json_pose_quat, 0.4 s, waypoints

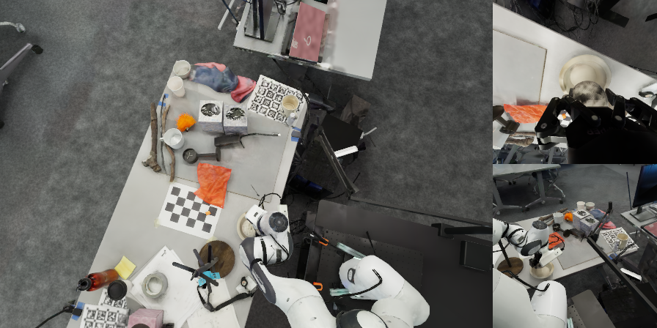R 477 -101 90, 20 7 -98, -31 95 1, 77. Camera 503 -60 1437, 6 -23 -97, -97 -23 0
{"arm": {"position": [0.477, -0.101, 0.090], "rotation": [0.104, -0.158, 0.982, 0.020], "gripper": 0.077}}

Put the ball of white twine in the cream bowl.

{"arm": {"position": [0.476, -0.103, 0.089], "rotation": [0.100, -0.158, 0.982, 0.016], "gripper": 0.037}}
